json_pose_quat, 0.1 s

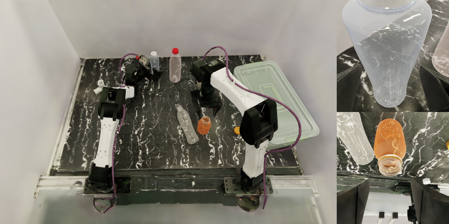R 282 -134 149, -1 -2 -100, 20 -98 1, 63. L 654 106 45, 69 -72 2, -72 -69 1, 86. Camera -171 19 944, 50 2 -86, 0 -100 -2
{"right": {"position": [0.282, -0.134, 0.149], "rotation": [0.008, 0.995, 0.101, -0.008], "gripper": 0.063}, "left": {"position": [0.654, 0.106, 0.045], "rotation": [0.283, 0.647, -0.272, 0.654], "gripper": 0.086}}

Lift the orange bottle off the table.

{"right": {"position": [0.276, -0.135, 0.134], "rotation": [0.007, 0.995, 0.096, -0.012], "gripper": 0.064}, "left": {"position": [0.639, 0.121, 0.047], "rotation": [0.281, 0.651, -0.269, 0.652]}}
